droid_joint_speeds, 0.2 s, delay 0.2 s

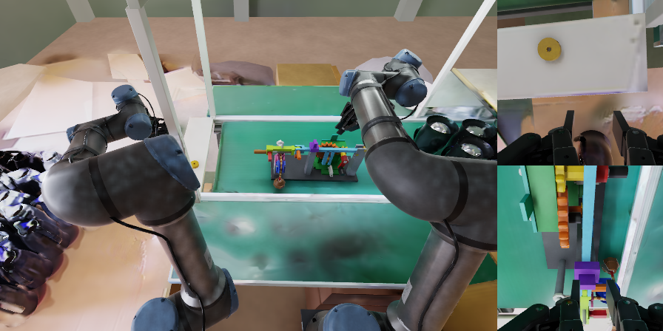R joints -97 -115 -70 -88 115 81, 650 -328 275, 0 43 -90, -100 -1 0, 26. L joints -61 -109 -93 -68 81 123, 608 380 166, 8 -13 -99, -99 7 -9, 37. Camera -85 -1 914, 65 2 -76, 3 -100 -1

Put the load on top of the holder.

[0.00, 0.00, 0.00, 0.00, 0.00, 0.00, 0.71, -0.18, -0.42, 0.34, -0.12, -0.08, -0.05, 0.57]
